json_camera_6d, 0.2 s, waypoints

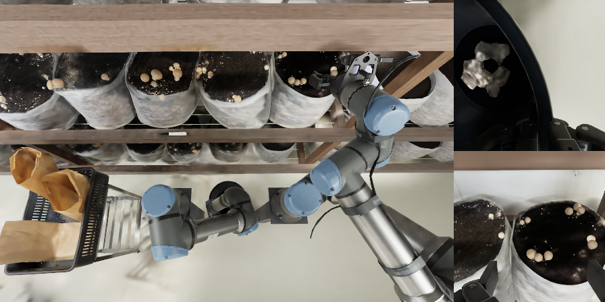R 327 -252 681, -2 -60 80, 100 -2 1, 88. L 26 522 1638, -1 18 98, 10 98 -18, 8. Camera 1931, 0 -35 -94
{"right": {"position": [0.327, -0.252, 0.681], "rotation": [-0.012, -0.798, -0.602, 1.000, -0.023, 0.011], "gripper": 0.088}, "left": {"position": [0.026, 0.522, 1.638], "rotation": [0.994, -0.100, 0.032, 0.104, 0.979, -0.177], "gripper": 0.008}}

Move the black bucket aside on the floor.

{"right": {"position": [0.327, -0.252, 0.681], "rotation": [-0.012, -0.798, -0.602, 1.000, -0.023, 0.011], "gripper": 0.088}, "left": {"position": [0.026, 0.523, 1.639], "rotation": [0.994, -0.102, 0.034, 0.106, 0.978, -0.177], "gripper": 0.050}}
